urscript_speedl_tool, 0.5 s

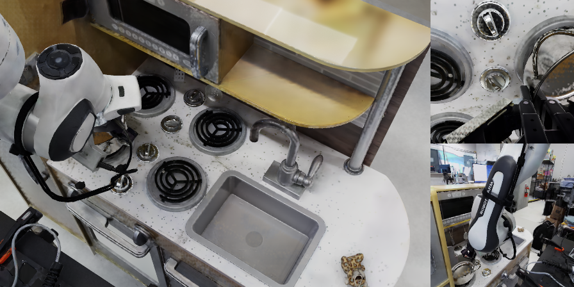R -206 903 615, 8 96 25, -82 -8 56, 6. Camera 990, 0 84 55, 100 0 0

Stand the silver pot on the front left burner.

speedl(in_tool([0.008, 0.011, 0.028, 0.00, 0.01, 0.00]), a=5)
rq_move(255)
